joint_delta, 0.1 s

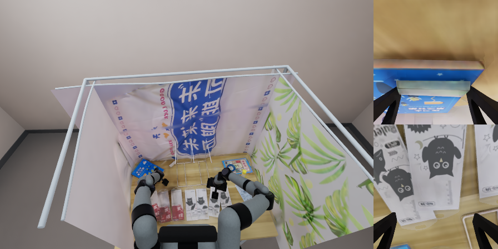R joints -49 46 -72 -86 -51 -33 -54, 390 -205 75, -2 -5 -100, 28 96 -6, 89. L joints -57 10 -111 -36 -3 16 -38, 505 275 27, 20 41 -89, -90 44 1, 75. Camera -117 -12 1316, 68 0 -74, -2 -100 -3

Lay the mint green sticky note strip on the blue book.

R518479506530473483521501 L500500500500500500500495
